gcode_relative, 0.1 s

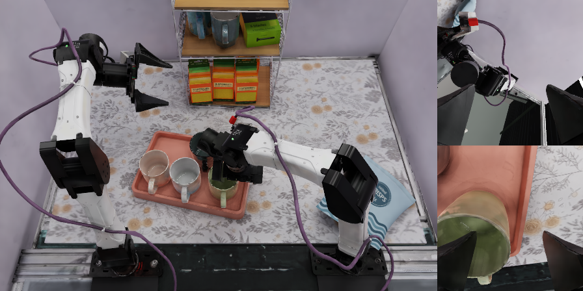R 219 -10 93, 34 -9 -94, -12 -99 5, 82. L 353 170 349, 14 -94 -31, 50 -20 84, 90. Camera -185 26 975, 50 2 -86, 0 -100 -3

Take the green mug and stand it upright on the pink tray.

T1 G91 G1 X-0.5 Y-1.6 Z18.2 A-0.3 B0.2 C0.0 S90.3
